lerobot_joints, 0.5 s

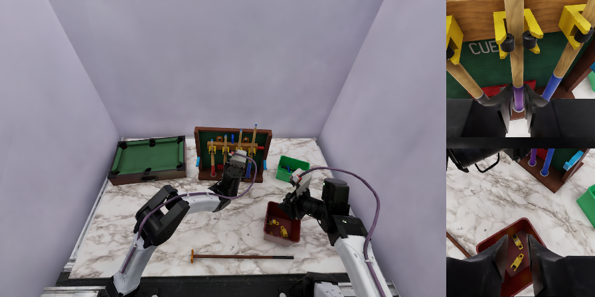R joints -6 50 41 -30 -40 -27, 257 -231 181, 66 58 -48, 66 -75 -1, 31. L joints -48 129 84 38 -34 -5, 482 -86 118, 97 -23 -11, -23 -97 -1, 14. Camera -96 -5 840, 68 -2 -73, -2 -100 1
{"right_j1.pos": -6.1, "right_j2.pos": 49.6, "right_j3.pos": 41.4, "right_j4.pos": -30.1, "right_j5.pos": -40.4, "right_j6.pos": -27.1, "right_grip.pos": 35, "left_j1.pos": -47.6, "left_j2.pos": 129.4, "left_j3.pos": 83.6, "left_j4.pos": 38.3, "left_j5.pos": -33.9, "left_j6.pos": -4.7, "left_grip.pos": 16}

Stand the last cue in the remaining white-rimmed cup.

{"right_j1.pos": -6.1, "right_j2.pos": 49.6, "right_j3.pos": 41.4, "right_j4.pos": -30.1, "right_j5.pos": -40.4, "right_j6.pos": -27.1, "right_grip.pos": 36, "left_j1.pos": -47.6, "left_j2.pos": 129.2, "left_j3.pos": 83.3, "left_j4.pos": 39.0, "left_j5.pos": -34.4, "left_j6.pos": -4.3, "left_grip.pos": 36}
